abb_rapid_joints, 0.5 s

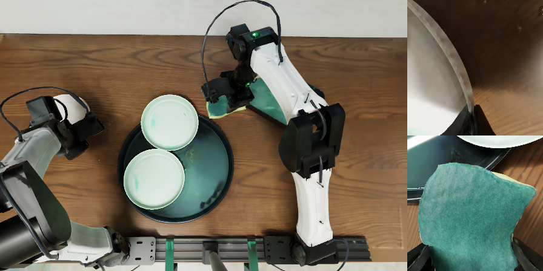R joints 19 137 126 -81 -17 -91, 416 -50 108, -13 26 -96, 92 38 -2, 54. L joints 26 98 53 -25 -3 77, 312 414 47, 27 21 -94, -72 -60 -34, 3. Camera 63 32 788, 34 -2 -94, 0 -100 2
T_ROB_R: MoveAbsJ [19.0,136.6,126.5,-81.3,-16.7,-91.1], vmax, fine, tool0;
T_ROB_R: g_MoveTo 54.5;
T_ROB_L: MoveAbsJ [25.7,98.0,52.7,-25.5,-3.5,77.0], vmax, fine, tool0;
T_ROB_L: g_MoveTo 2.8;

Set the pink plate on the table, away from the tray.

T_ROB_R: g_MoveTo 16.9;
T_ROB_L: MoveAbsJ [25.8,101.1,50.9,-22.4,-3.1,77.0], vmax, fine, tool0;
T_ROB_L: g_MoveTo 0.0;
